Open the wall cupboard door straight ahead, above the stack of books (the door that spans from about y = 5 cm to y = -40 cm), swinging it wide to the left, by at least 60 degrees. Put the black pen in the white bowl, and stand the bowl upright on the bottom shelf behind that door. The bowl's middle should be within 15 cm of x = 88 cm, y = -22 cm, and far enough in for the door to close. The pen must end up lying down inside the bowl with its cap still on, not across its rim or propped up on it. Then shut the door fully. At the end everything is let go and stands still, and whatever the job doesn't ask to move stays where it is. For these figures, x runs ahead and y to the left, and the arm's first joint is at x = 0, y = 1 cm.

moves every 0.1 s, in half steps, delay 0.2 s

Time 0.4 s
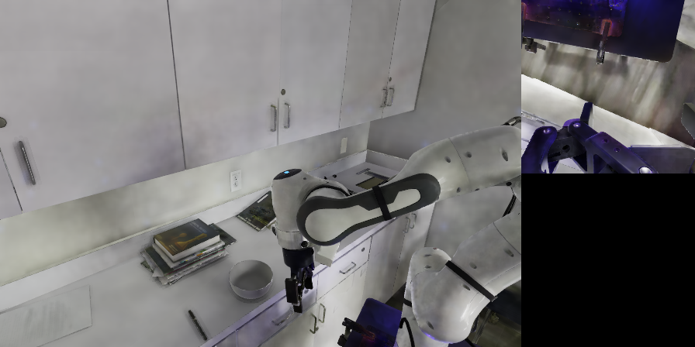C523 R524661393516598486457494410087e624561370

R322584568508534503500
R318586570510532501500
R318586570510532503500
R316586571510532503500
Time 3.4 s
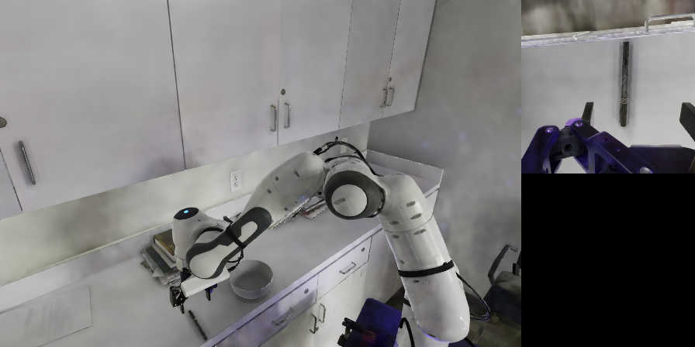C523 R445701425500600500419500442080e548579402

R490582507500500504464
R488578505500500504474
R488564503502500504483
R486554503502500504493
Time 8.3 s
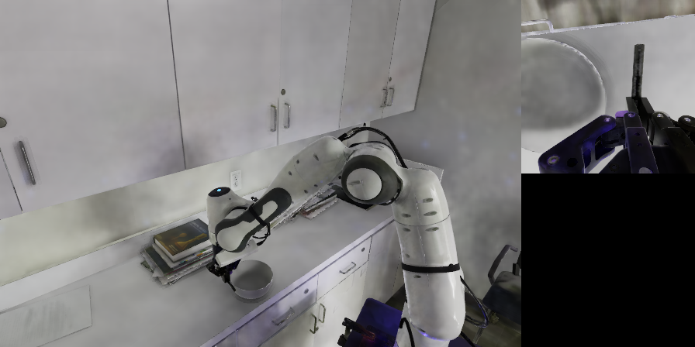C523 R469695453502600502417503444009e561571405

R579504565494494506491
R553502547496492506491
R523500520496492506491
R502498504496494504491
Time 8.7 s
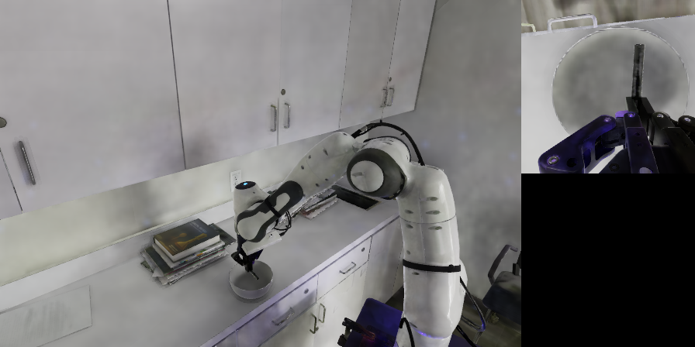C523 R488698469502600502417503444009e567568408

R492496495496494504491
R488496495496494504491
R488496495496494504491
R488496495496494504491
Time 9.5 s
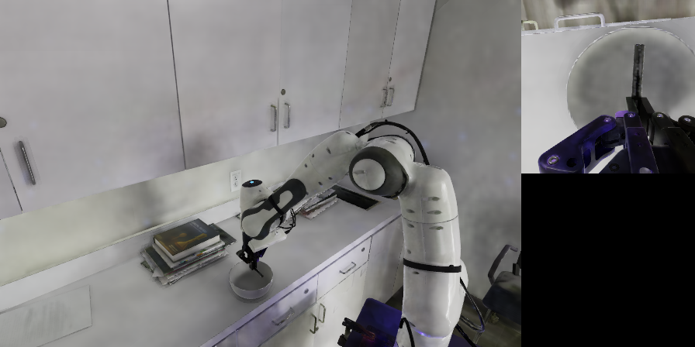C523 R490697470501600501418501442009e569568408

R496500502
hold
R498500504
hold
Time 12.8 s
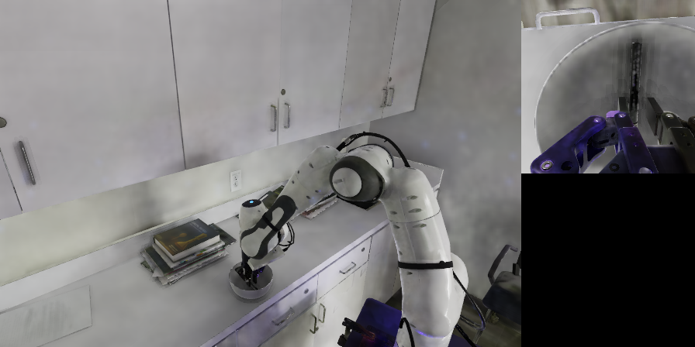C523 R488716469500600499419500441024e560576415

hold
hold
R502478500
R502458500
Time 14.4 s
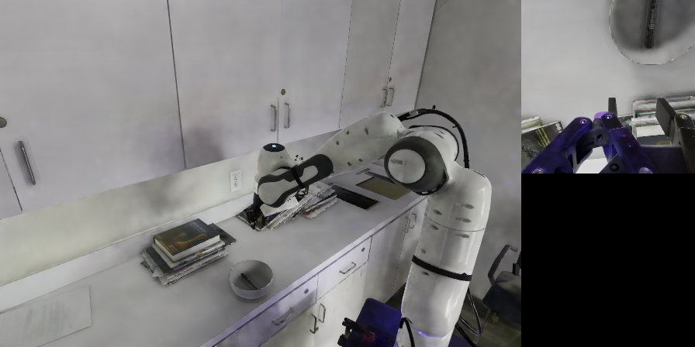C523 R496657491484596524416500446043e588559396

R566338558529496518500
R562338560529496518500
R560338564531496516500
R557336566531496516500
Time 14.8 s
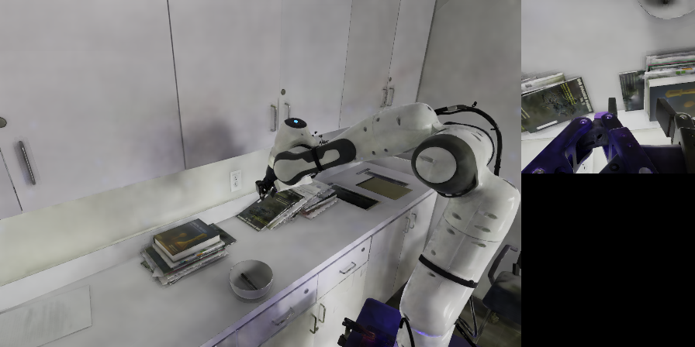C523 R504635500476590536415499447043e597557389

R555336568531494516500
R553336571531494516500
R549338573529494516500
R543342573527494516500
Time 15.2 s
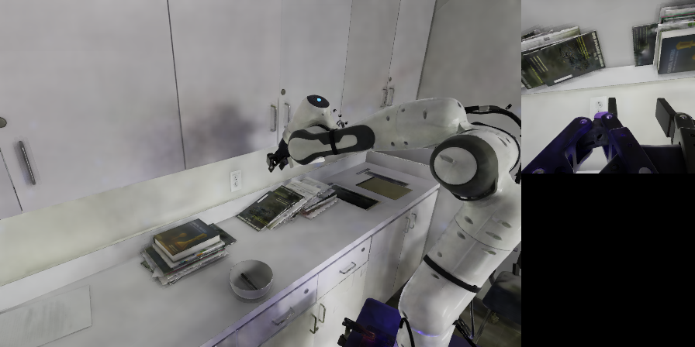C523 R512610512468580550415499447043e604557385

R529354578525494514500
R518364583525494514500
R492392593521494511500
R471418602517494507500
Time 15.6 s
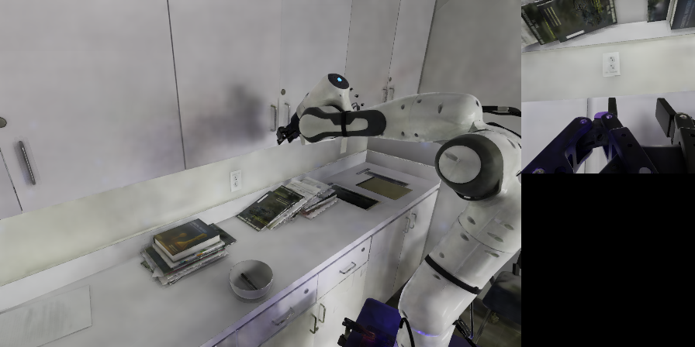C523 R519586523462569561415499447043e606557385

R454454593510494503500
R448476584506494500500
R456490557504494500500
R468494536
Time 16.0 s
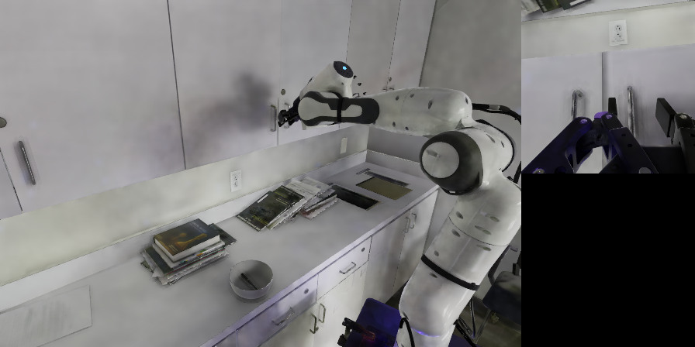C523 R519574535458562566415499447043e602557390

R481494517
R490492507
R494492502
R494494500
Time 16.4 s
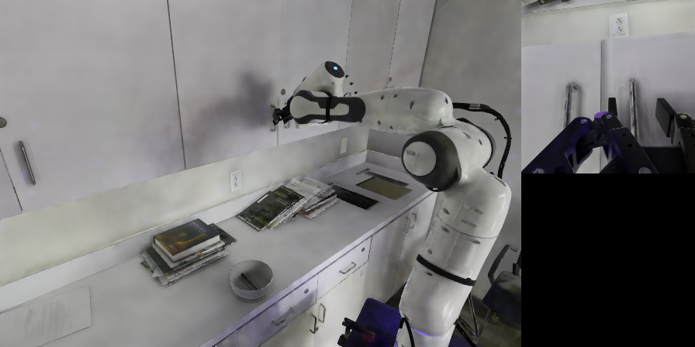C523 R515574541459562567415500447043e597558395

R496498500
R496500500
hold
hold
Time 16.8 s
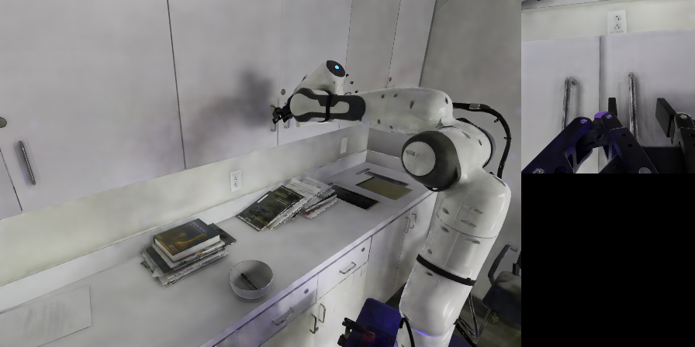C523 R514573541457561566416500446043e596558396

hold
hold
hold
hold
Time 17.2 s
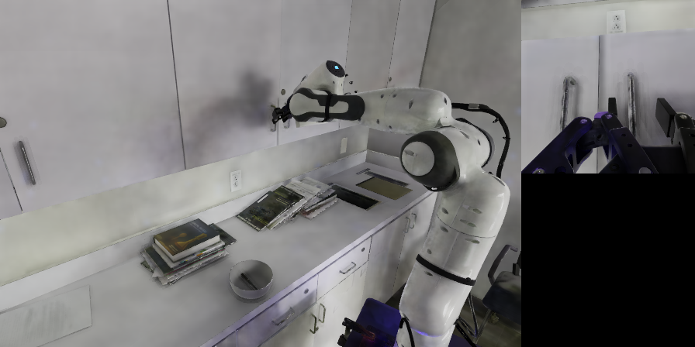C523 R514573541457561566416500445043e596558396

R495500510
R487502521
R482502529
R478502536498502498500
R482502527498502498460
R489500519498502498460
R495500510498502500460
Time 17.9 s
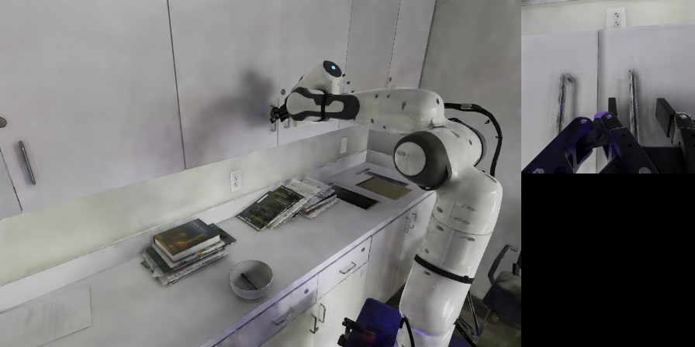C523 R512573544457561566416500445042e593559399

R500498504498502500469
R504500502498502500478
R504500500498502500488
R502500498498500500491
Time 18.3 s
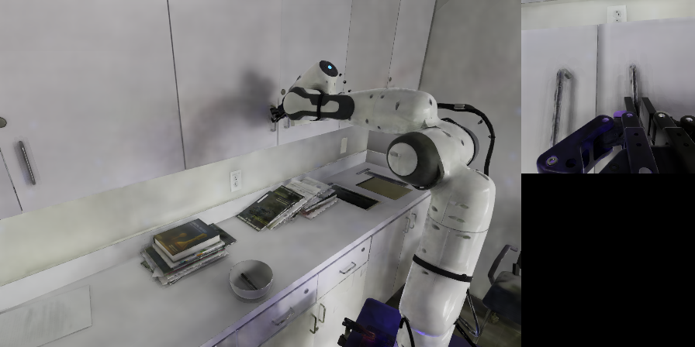C523 R511573546457561566416501445010e591559401

R502500498498500500491
R500500498498500500491
hold
hold
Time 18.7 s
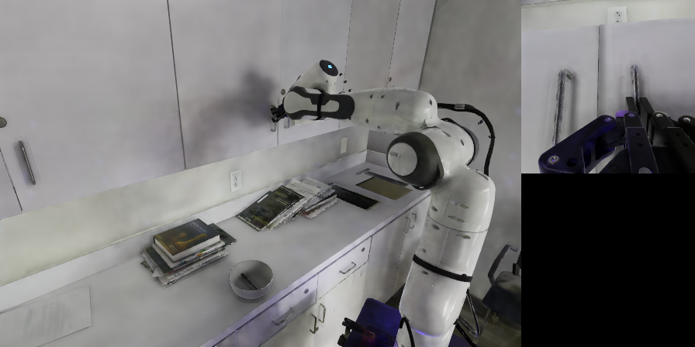C523 R511573546457562566416501445009e591559401

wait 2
R509500485500502500491
R518500473500504500491
R536500445500508500491
R553500418500512500491
R570500381500514502491
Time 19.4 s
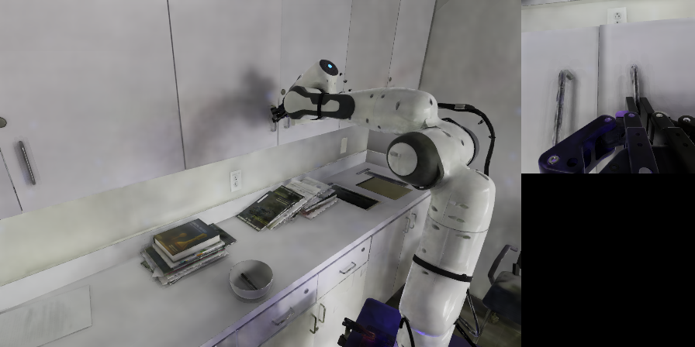C523 R511573545458562566416500446009e593559399

R582500354502514502491
R585500330504514502491
R582500314504514502491
R571500305506516500491
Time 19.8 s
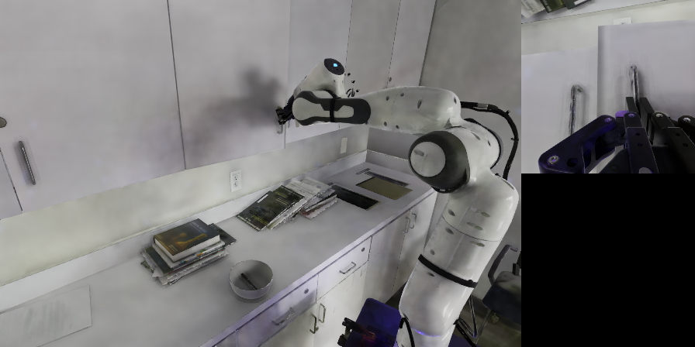C523 R518573535463563568412499453009e601557391

R563500299506516500491
R548500298508516499491
R536500299508516499491
R523500302508516499491
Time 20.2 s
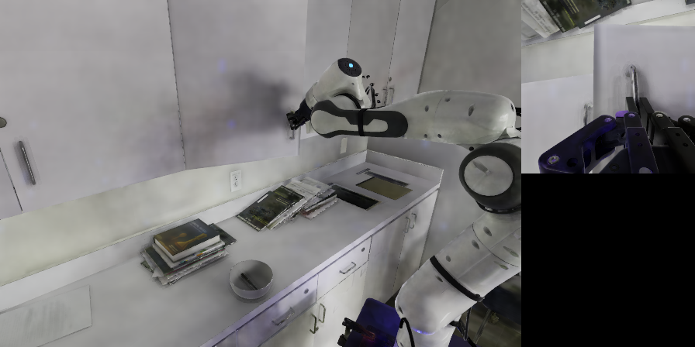C523 R528573512469564570408499461009e614559371

R511500305510516499491
R497500310510516499491
R487500314512516499491
R474500321512516499491
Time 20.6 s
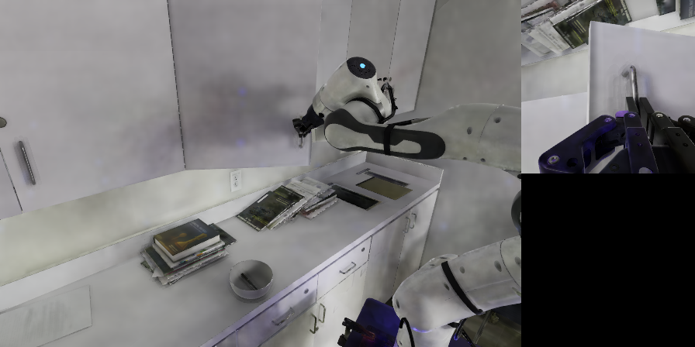C523 R531573486475565572405498469009e622565352

R466500328512516499491
R455500339510516499491
R450500349508516501491
R449500371508514501491
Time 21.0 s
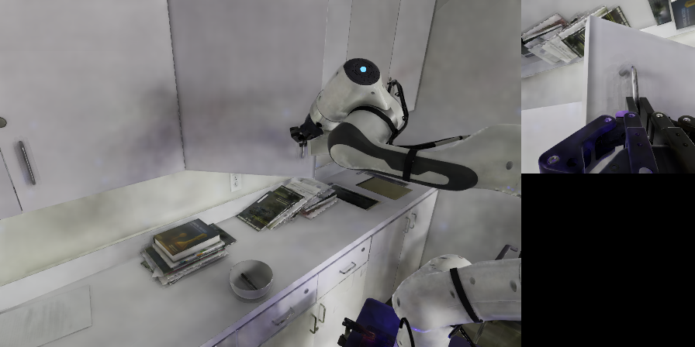C523 R528573459482564574403500477009e626574339

R453500393506514500491
R465500424504512500491
R474500448504512498491
R488500475504508498491
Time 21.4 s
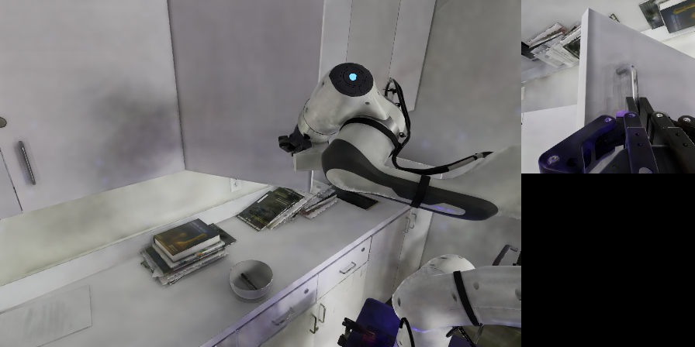C523 R520573439485563576402499482009e626579332

R497500490504508498491
R502500500504506498517
R504500502504506498517
R504500502504506498517
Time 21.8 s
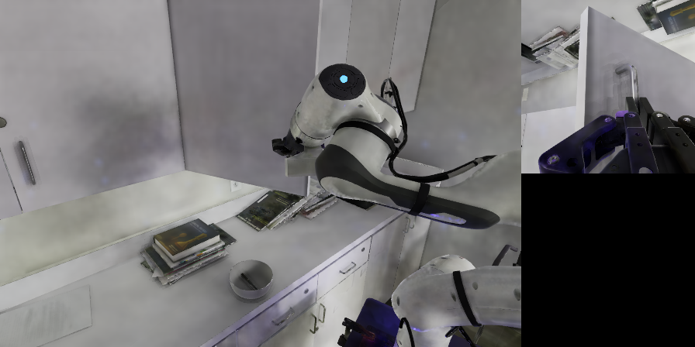C523 R517573434487563577401499484009e624579331

R502502504504504498508
R502502506
R502502504
hold
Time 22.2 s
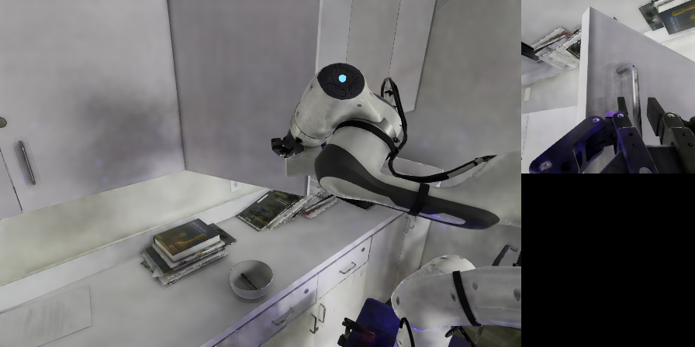C523 R517573434488563577401500485026e624579330

hold
hold
hold
hold
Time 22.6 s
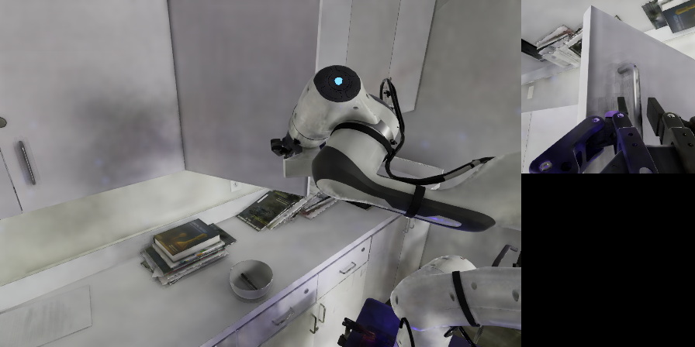C523 R517573434490562578401501486026e622579330

hold
R500504502
R500504502
hold
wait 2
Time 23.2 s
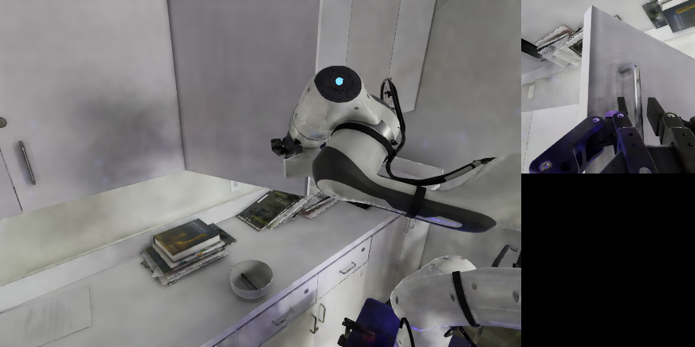C523 R518573434490562578401501487026e623580329

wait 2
R499498482
R497498462
R522516434494488500500
R544534415486478499500
R593564420474460494500
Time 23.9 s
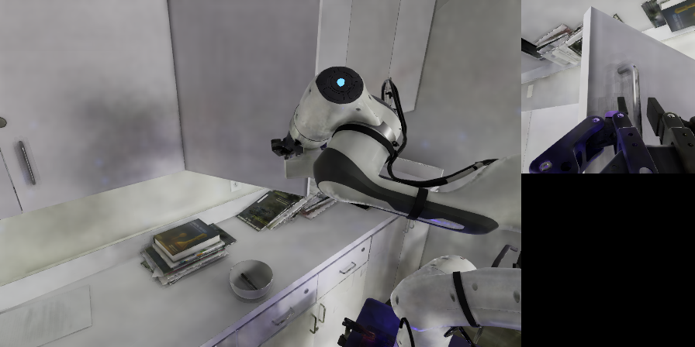C523 R517573432489561578401500486026e625581329

R632584433465442488500
R646606464463428484500
R641622484463418482500
R606640521469412484514
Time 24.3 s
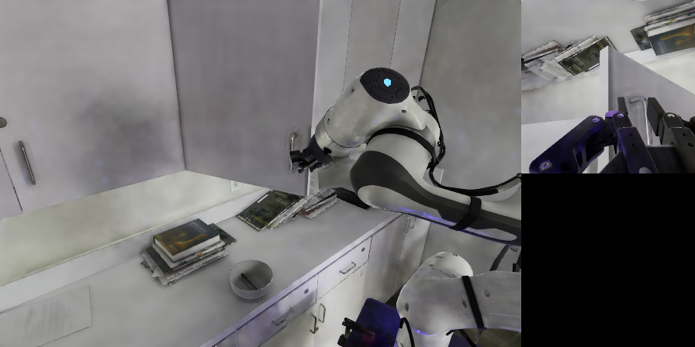C523 R529579423479569569405500470026e641588332

R575650549475408488514
R537650580483412493512
R509642602492416499500
R484632615498422502500
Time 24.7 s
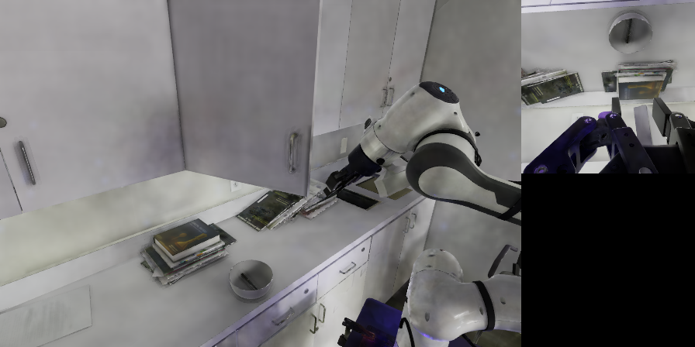C523 R545598427461581543424498435039e664601346

R468624622500428504500
R454620623500436506500
R444620626500444506500
R434624625500452506500
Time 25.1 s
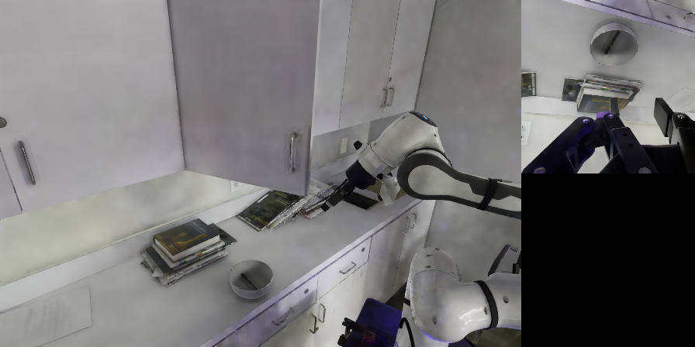C523 R545618444446581523452493412040e671604360

R428630625500458506500
R424634621501466508500
R420636622503472508500
R416638618503480508500
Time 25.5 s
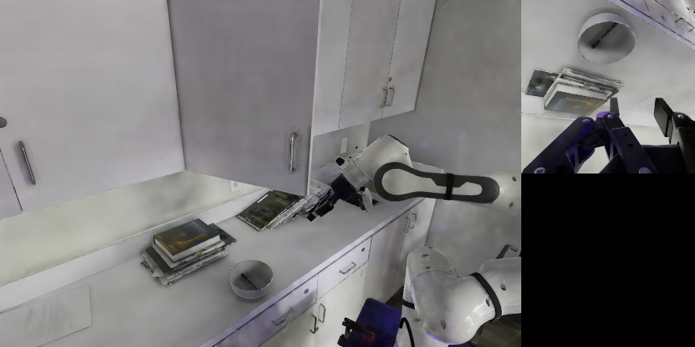C523 R536637459435576508475488404040e671597380

R414642616503484508500
R411644610503488510500
R409644606503492510500
R404644599503496514500
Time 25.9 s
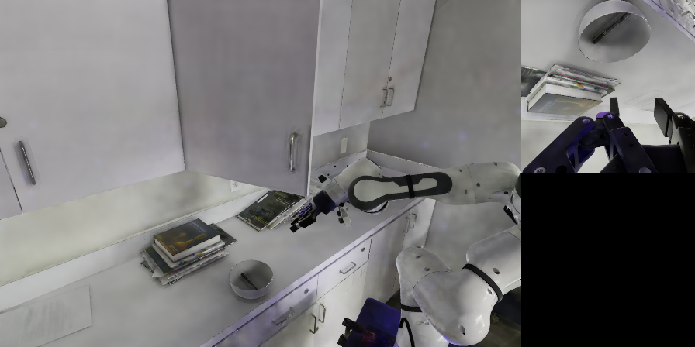C523 R523657473428570499485484402040e663591406

R402644593503500516500
R408632584503500516500
R411618576503502516500
R428590565503500516500
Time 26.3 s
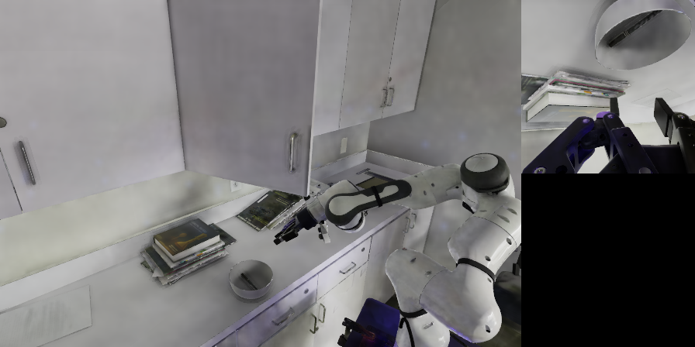C523 R509678483423564498486481403040e651596431

R444568556505500514500
R467540546507500510500
R485520539509500507500
R494506534508498503500
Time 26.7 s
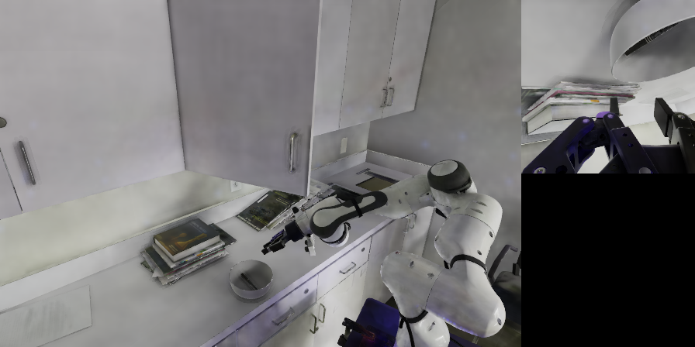C523 R498693489419559498486477404040e642607446

R498502532510498501500
R500502530510498501500
R500502528510498501500
R500504524508498501500
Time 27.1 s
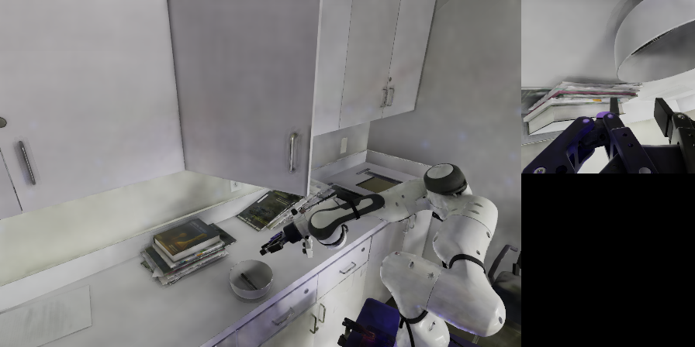C523 R497693490419558498486477404040e641610447

R497504516
R496504506
R496502500
hold
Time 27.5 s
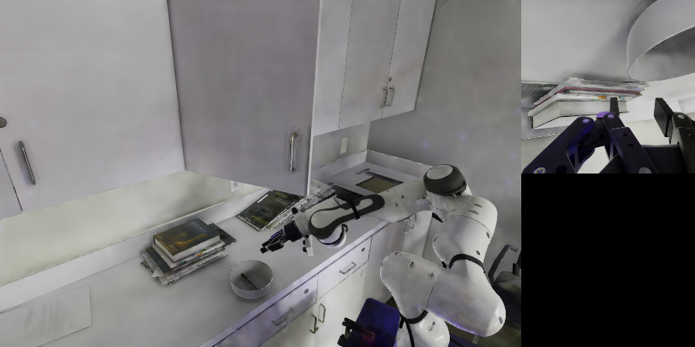C523 R498693493418558500487481403040e641611448

hold
hold
hold
R492512499
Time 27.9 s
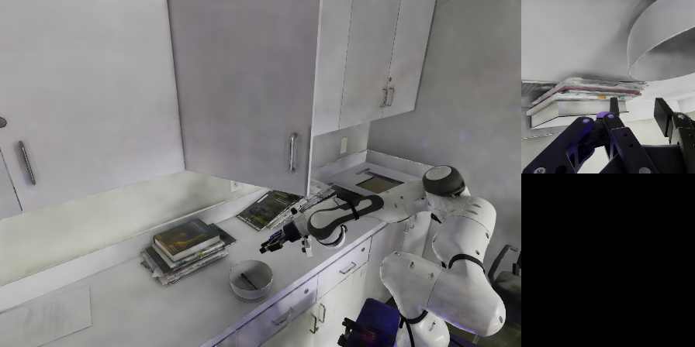C523 R497694493418557500487481403040e640612449

R482524497
R470540496
R458550497
R458552499
R462550501
R468544502
